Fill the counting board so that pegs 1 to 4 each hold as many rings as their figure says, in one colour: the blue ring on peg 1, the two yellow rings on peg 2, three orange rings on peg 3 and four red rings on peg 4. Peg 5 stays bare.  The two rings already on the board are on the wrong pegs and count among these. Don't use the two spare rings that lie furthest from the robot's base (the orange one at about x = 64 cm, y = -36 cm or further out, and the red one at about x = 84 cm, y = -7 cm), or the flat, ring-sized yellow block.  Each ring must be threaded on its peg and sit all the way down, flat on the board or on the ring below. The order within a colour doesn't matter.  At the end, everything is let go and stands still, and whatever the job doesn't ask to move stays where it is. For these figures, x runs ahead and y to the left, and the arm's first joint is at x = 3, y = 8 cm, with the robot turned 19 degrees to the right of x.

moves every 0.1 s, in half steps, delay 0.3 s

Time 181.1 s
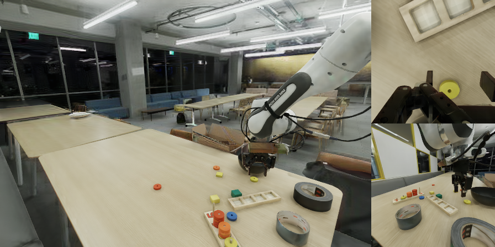C514 R577615433502600499402502519062e613481343

R494526538
R487526525
R485526518
R484526516
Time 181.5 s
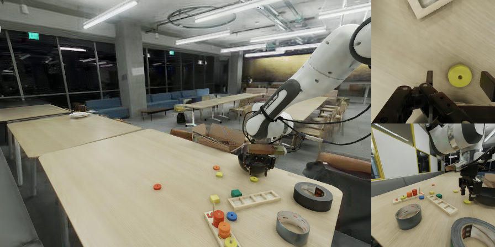C514 R581620441502600499403503524062e610485349

R484522516502498506500
R484522516502498506500
R484520514502498506500
R484518514502498506500
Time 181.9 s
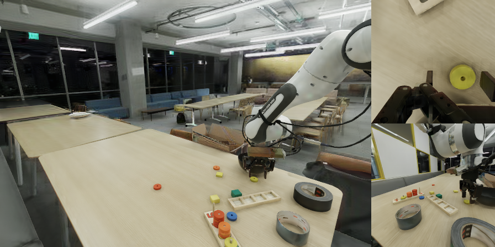C514 R581623442503600499403503524062e608487352

R482512515502498506500
R482508515500498506500
R482504515500498506500
R482502515502498506500
